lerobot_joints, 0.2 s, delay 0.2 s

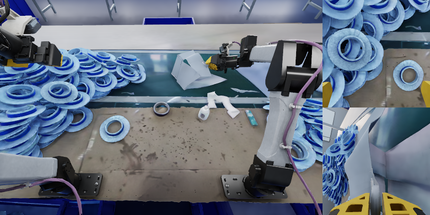R joints -9 136 104 -23 -66 15, 545 -237 123, 36 87 -33, 23 -43 -87, 8. L joints 13 77 97 -83 6 11, 278 359 319, 47 0 -88, 2 -100 0, 93. Camera -78 -8 573, 60 2 -80, 1 -100 -1
{"right_j1.pos": -8.7, "right_j2.pos": 135.8, "right_j3.pos": 103.6, "right_j4.pos": -22.9, "right_j5.pos": -66.1, "right_j6.pos": 15.5, "right_grip.pos": 9, "left_j1.pos": 13.5, "left_j2.pos": 77.4, "left_j3.pos": 97.4, "left_j4.pos": -82.6, "left_j5.pos": 6.2, "left_j6.pos": 11.2, "left_grip.pos": 100}

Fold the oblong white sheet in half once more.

{"right_j1.pos": -13.1, "right_j2.pos": 143.7, "right_j3.pos": 108.2, "right_j4.pos": -20.4, "right_j5.pos": -65.7, "right_j6.pos": 13.6, "right_grip.pos": 0, "left_j1.pos": 13.5, "left_j2.pos": 77.4, "left_j3.pos": 97.4, "left_j4.pos": -82.6, "left_j5.pos": 6.2, "left_j6.pos": 11.2, "left_grip.pos": 100}
